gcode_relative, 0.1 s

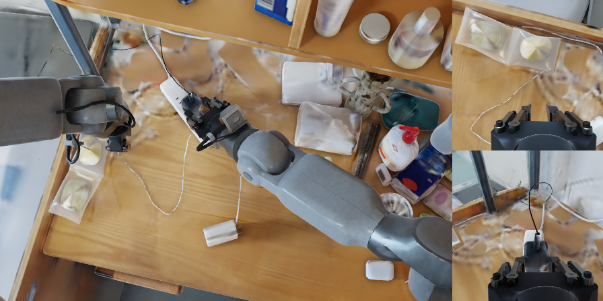R 560 144 64, 44 61 -66, 81 -59 0, 38. L 441 252 90, 8 -4 -100, 97 25 6, 27. Camera 119 -39 1332, 27 7 -96, 24 -97 0

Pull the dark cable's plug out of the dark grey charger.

T1 G91 G1 X0.0 Y0.0 Z0.0 A0.0 B0.0 C0.0 S0.0
T2 G91 G1 X5.1 Y-5.9 Z5.4 A-2.8 B-1.3 C2.1 S26.7
